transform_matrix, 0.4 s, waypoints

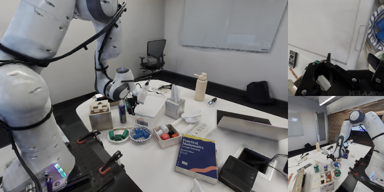R 531 150 137, 35 16 -92, -82 -43 -38, 88. Camera 3 -486 658, 62 64 -45, 71 -70 -3
matrix: 0.457 -0.818 0.349 0.531 -0.889 -0.430 0.157 0.150 0.022 -0.381 -0.924 0.137; gripper: 0.088

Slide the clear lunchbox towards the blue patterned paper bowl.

matrix: 0.448 -0.835 0.321 0.518 -0.894 -0.419 0.158 0.152 0.003 -0.358 -0.934 0.201
